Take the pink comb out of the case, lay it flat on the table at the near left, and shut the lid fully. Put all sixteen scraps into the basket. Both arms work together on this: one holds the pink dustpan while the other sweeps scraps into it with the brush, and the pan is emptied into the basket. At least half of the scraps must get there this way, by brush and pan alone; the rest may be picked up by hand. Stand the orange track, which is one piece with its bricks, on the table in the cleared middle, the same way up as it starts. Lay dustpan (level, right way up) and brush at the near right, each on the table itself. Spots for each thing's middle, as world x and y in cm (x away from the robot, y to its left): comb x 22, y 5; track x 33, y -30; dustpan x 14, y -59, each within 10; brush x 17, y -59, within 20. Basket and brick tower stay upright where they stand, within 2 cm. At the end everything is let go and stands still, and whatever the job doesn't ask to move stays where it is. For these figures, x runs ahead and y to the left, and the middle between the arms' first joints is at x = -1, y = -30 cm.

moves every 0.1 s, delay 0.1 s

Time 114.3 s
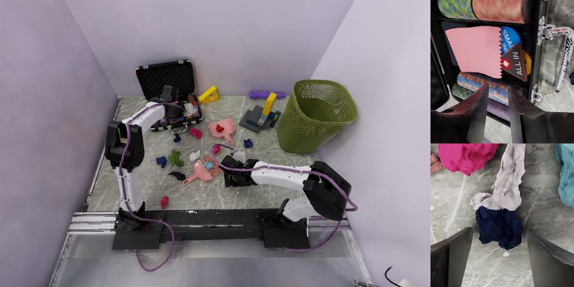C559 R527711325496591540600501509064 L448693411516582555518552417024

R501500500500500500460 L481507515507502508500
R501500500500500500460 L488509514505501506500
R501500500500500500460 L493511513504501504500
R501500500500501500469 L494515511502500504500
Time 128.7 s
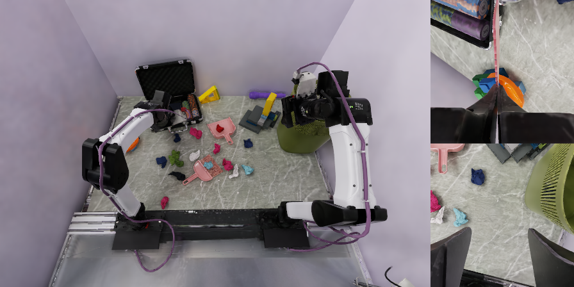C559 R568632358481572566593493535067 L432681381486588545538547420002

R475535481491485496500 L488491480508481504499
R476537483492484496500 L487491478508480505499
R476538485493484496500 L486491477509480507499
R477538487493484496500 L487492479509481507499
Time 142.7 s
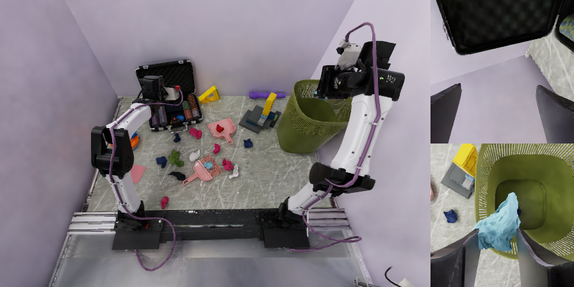C559 R598617378501563577600499500041 L419660426479544587511590458088

R532518520503511501490 L507484547506517501500
R528528519503509500490 L506487544505516501500
R523536516504506500490 L508489543504516501500
R515513510507505498500 L508492531504513500500
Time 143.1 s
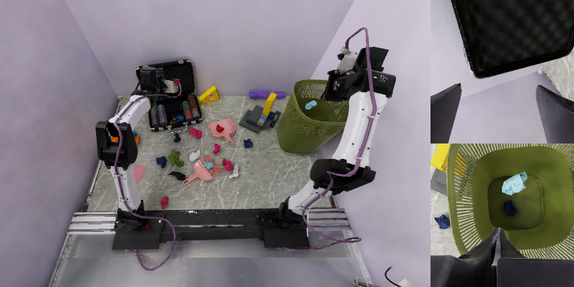C559 R605630383505569572600502491000 L419657438487542590506591459088

R513499508512504496500 L507495531504511500500
R500500500500500500500 L500500500500500500500
R500500500500500500500 L500500500500500500500
R500498499 L499500496
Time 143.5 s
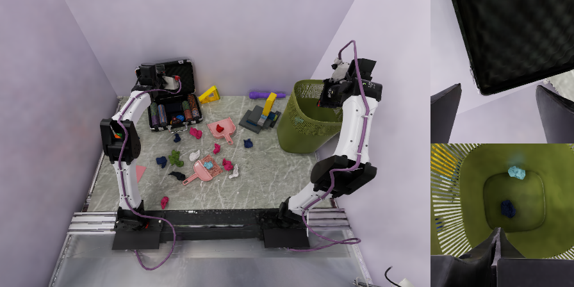C559 R607638386506570571599502490000 L419658443490543589504590457088

R500498499 L503493499503502499500
R499495497 L504488502505503499500
R499494497 L505487503506503498500
R499494497 L505487503506503498500
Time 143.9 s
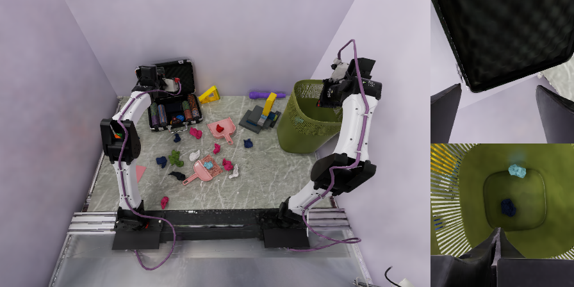C559 R608639386505571570599503490000 L418661442487547588504588453088

R497488496501500500540 L507484504507505498500
R494482494501500500540 L508480506509506498500
R489470491501500499540 L511473508512509498500
R484464489501500500538 L513464511515512497500
R486475490499501500534 L512465509514511498500
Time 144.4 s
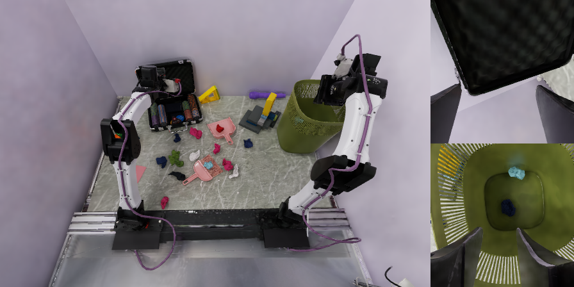C559 R607632385506569572599502490048 L420661442490545589504589455088

R477487484496500501521 L508468517512509499500
R470498477493500501500 L504474523510507500500
R464498474493499501500 L502479529508506501500
R460496471495498500500 L500488533506505501500
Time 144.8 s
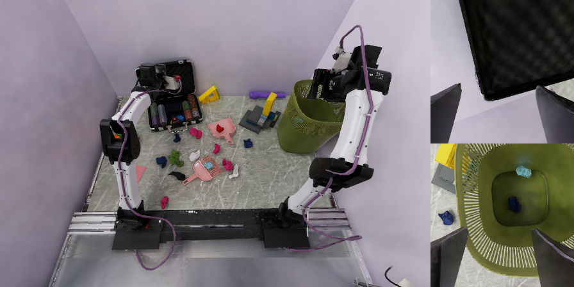C559 R599627382504571570600502493075 L422654445496538592504592462088

R461494467497499499500 L499506532502505501500
R461495463498499499500 L499517530499504501500
R473497470 L499515521499504502500
R475501473498501499500 L499510518499504502500
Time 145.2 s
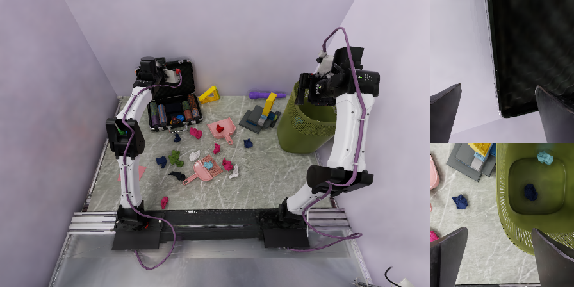C559 R586627375499574567600502499075 L423653454498534594504594466088

R474505476497501499500 L499505516500503502500
R467509473496500499500 L499500520502503501500
R474505477 L498504516501503501500
R477505476498501499500 L498509510500503501500
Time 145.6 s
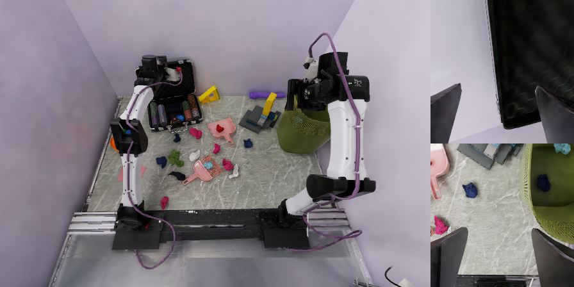C559 R575629369497576565600501504075 L423653458498534594504594466088

R478508475498501499500 L498510506499503501500
R471514473497500498500 L498506506500503501500
R477510478 L498506506501503501500
R480511481499501499500 L498504506501503501500
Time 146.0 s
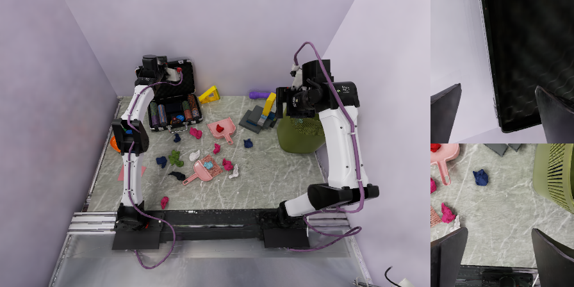C559 R565632363494579561600501508075 L423654458498536593503593464088

R482514482499502499500 L498503506501503501500
R476521479498500498500 L499501505
R480514486 L501498504
R482515490502501500500 L502494502
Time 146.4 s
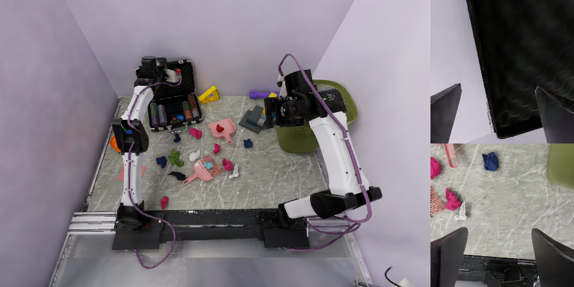C559 R557638356493583556599500513075 L422657460500537593502593463088

R484518492502502500500 L502492501
R479526489501500499500 L501494500
R482518492 L501498500
R485520494503500500500
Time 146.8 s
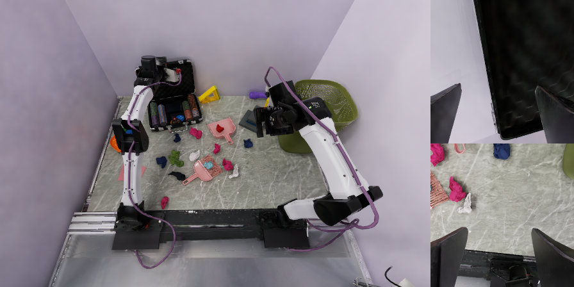C559 R550646351492585552599499517075 L422655460500535594502594465088

R486522496503501501500
R484530493502500500500
R486521495
R486523498503500501500
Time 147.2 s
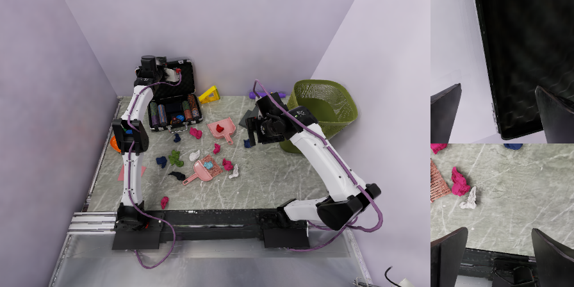C559 R545655348491587548598499520075 L422655460500535594502594465088

R487525499503500501500
R484534496502499501500
R487525497
R486524498503499501500
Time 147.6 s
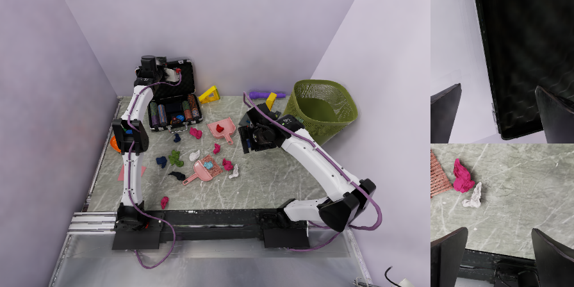C559 R541665345490589545597499524075 L422655460500535594502594465088

R485525498504499501500
R482534495502498501500
R487527497
R487526499502499501500
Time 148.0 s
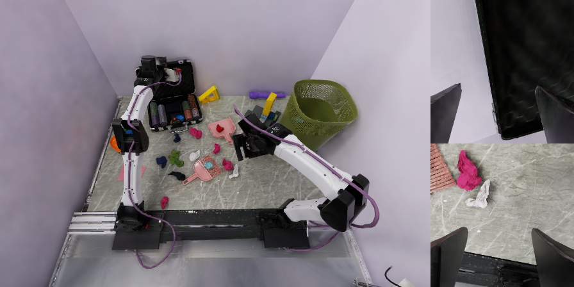C559 R536675342489590542596499528075 L422655460500535594502594465088

R485528500502499501500
R484535496500498500500
R486534496
R488528498500500500500
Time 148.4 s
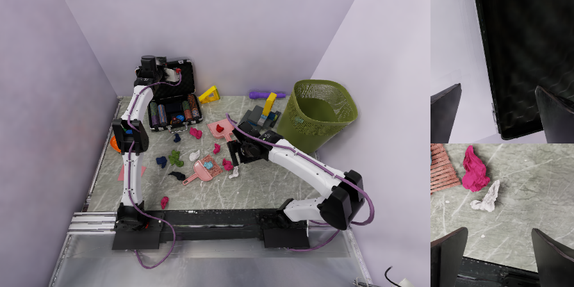C559 R532683340487590541595500532075 L422655460500535594502594465088

R489521500501500501500
R491518500
R493517499500500500500
R495516498
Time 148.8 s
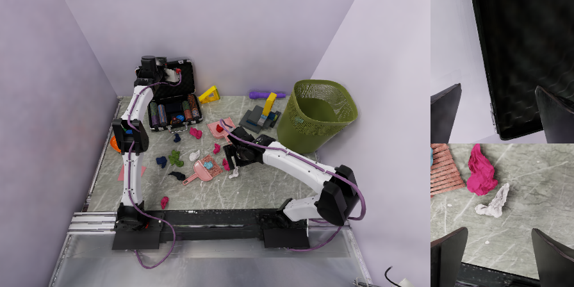C559 R528688339486591540594500533075 L422656460500535594502594465088

R496515498
R497515496500500500500
R497515496
R497514496
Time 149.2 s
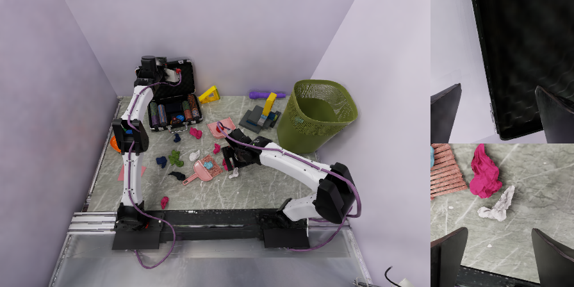C559 R527691339486591539594500534075 L422656460500535594502594465088

R498511497
R500509498
R501507498
R502507498
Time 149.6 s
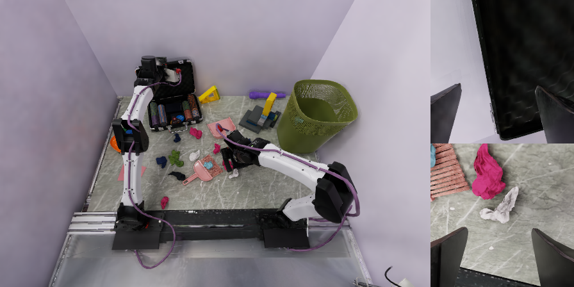C559 R526693339485591539594501534075 L422656460500535594502594465088

R502507498
R502507498
R502506498
R501504499
